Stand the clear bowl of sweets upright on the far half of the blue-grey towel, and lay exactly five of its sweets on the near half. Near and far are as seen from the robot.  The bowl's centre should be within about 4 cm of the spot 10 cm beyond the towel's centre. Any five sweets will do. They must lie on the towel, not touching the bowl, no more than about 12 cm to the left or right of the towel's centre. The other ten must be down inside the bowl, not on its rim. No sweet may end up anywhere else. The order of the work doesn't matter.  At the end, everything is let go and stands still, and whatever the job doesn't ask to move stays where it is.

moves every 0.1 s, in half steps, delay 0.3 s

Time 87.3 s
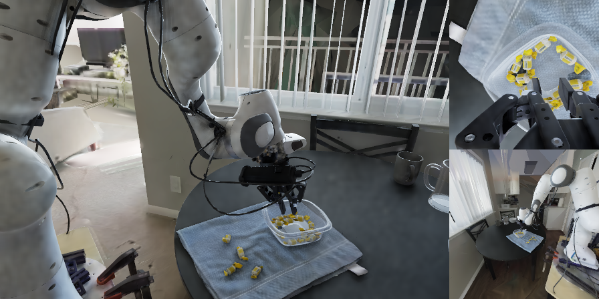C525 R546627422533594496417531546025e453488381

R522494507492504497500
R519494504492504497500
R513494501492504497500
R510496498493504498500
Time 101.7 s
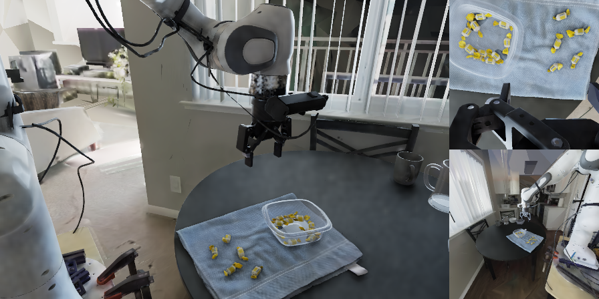C525 R524587415500600500417500444085e432472356

hold
hold
hold
hold
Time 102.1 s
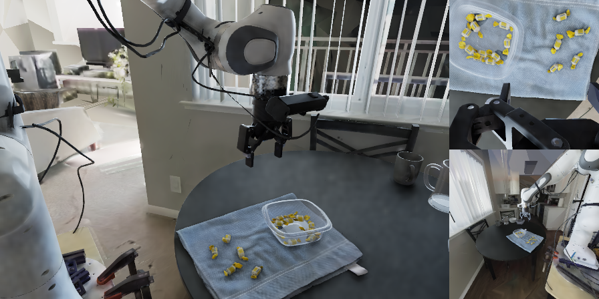C525 R525587415500600500417500444085e433472357

hold
hold
hold
hold
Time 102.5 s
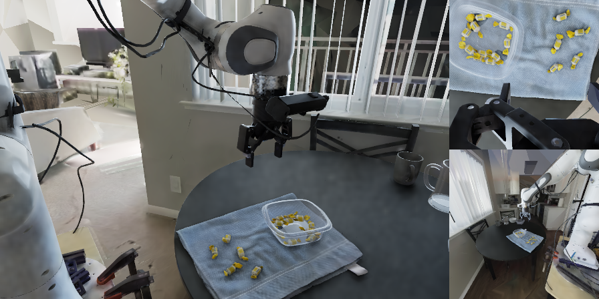C525 R525587415500600500417500444085e433472357

hold
hold
hold
hold
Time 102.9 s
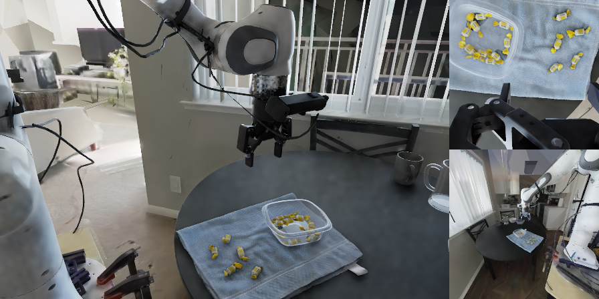C525 R524587415500600500417500444085e433472357

hold
hold
hold
hold
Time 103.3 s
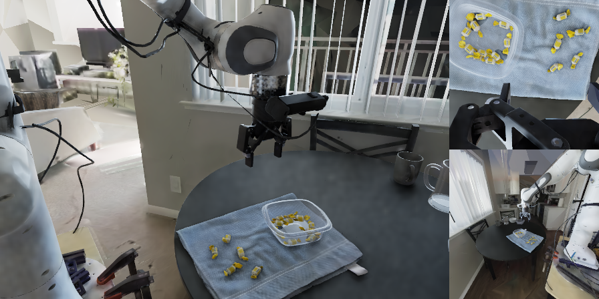C525 R524587415500600500417500444085e433472357

done
